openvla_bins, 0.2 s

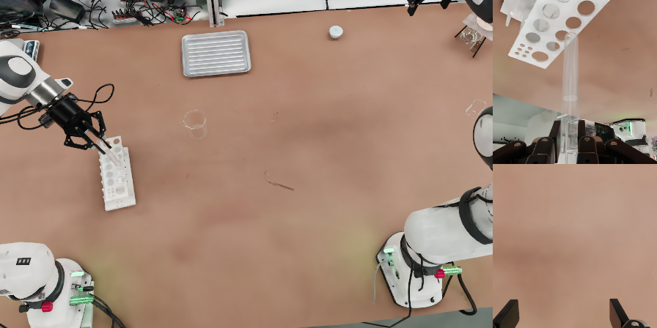R 464 -396 1000, 1 42 91, 97 -23 10, 88. L -401 -46 1099, 63 68 36, 62 -73 30, 18. Camera 1223, -1 -39 -92

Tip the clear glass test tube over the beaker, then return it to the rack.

128 128 128 128 128 128 255 128 127 130 128 128 128 0
